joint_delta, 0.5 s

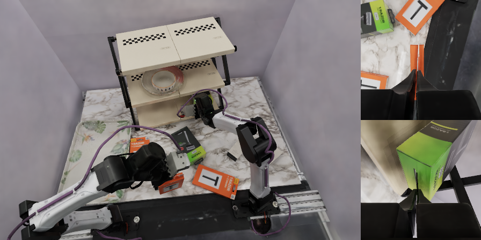R joints 24 115 76 -1 18 -78, 516 -171 91, 78 1 -62, 62 4 78, 0. L joints -68 64 74 -56 7 6, 93 45 253, 16 -67 -72, -97 -23 0, 2. Camera -140 20 962, 55 -4 -83, -10 -99 -2

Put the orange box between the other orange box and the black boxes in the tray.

R501535495539494501499 L526459496484431410498
